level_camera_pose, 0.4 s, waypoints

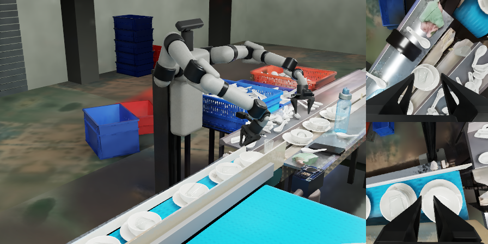R 267 716 1682, -42 86 29, 76 15 64, 25. L 599 667 1973, -1 94 -33, -100 0 3, 59. Base. Camera 835, 0 34 94, 100 0 0
R567679671458586529576515564025 L650667743499594467400500503059 B500500500

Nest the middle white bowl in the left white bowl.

R554680653458591497547524585024 L650667743500594467400501503059 B500500499
